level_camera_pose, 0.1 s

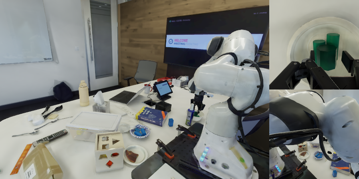R 569 585 1079, 0 100 0, 39 0 -92, 52. Camera 659, 1 34 94, 100 -3 0
R642646520500600500539500408052

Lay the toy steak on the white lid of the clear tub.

R635638521500600500539500408053
